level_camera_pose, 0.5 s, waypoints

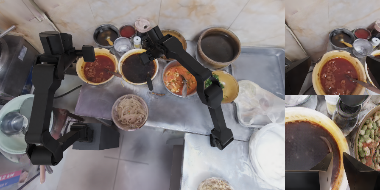R 55 784 478, -27 89 38, 84 3 54, 15. L -276 595 393, 3 62 79, 100 -2 -3, 86. Camera 883, 1 96 29, 100 -1 0
R514696369473589538584503554015 L431649348503562579600498497086

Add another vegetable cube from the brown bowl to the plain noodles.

R539696393480584550595504530015
